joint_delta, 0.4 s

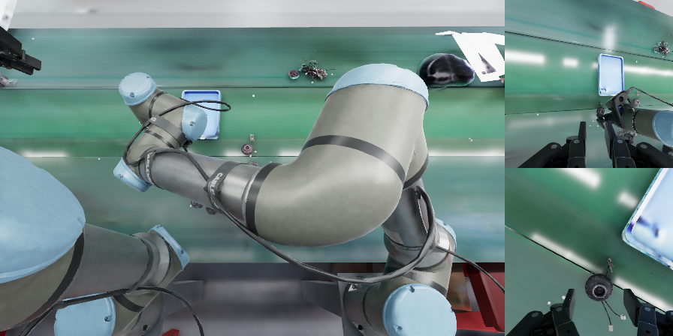R joints -27 -130 -79 -61 92 32, 443 255 40, 0 1 -100, 50 -87 -1, 64. L joints -43 -88 -87 -103 65 46, 480 470 381, 24 -39 -89, 0 -91 41, 26. Camera 76 1 759, 40 0 -91, 0 -100 0

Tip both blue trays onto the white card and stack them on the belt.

R500482488527498500460 L500500500500500500499
